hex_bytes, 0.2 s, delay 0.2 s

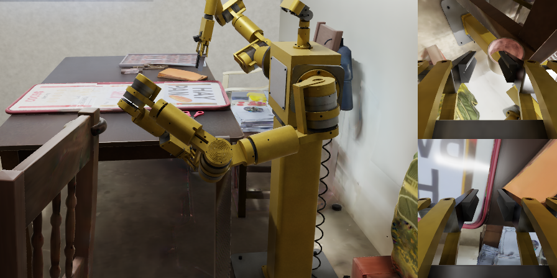R -46 457 2241, -20 98 1, -24 -6 97, 32. L 0 600 1430, 57 63 52, -11 -57 81, 39. Camera 542, 0 34 94, 100 0 0

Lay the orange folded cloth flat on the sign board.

79D8B382D7C17E4626A118008008008008008008FA
